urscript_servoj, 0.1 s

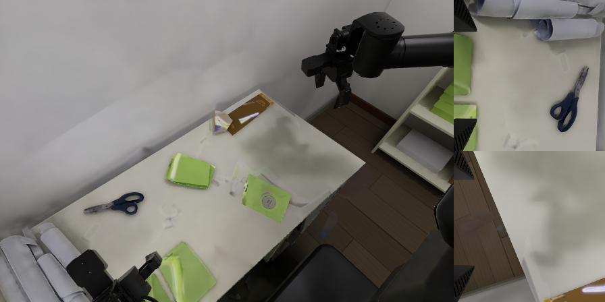R joints -110 -60 108 -106 -6 70 91, 472 -371 164, -5 -13 -99, 93 -38 0, 108. L joints 123 83 124 -112 123 51 34, 435 442 99, 44 2 -90, 6 -100 0, 108. Camera 210 320 775, 44 -37 -82, -65 -76 0
servoj([-1.9258, -1.0433, 1.8876, -1.8579, -0.1076, 1.2166, 1.5866]) # right
rq_move(0) # right
servoj([2.1495, 1.4417, 2.1594, -1.9621, 2.1421, 0.8968, 0.5992]) # left
rq_move(0) # left

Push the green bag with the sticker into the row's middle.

servoj([2.1334, 1.4871, 2.1480, -1.9504, 2.1147, 0.9203, 0.5874]) # left
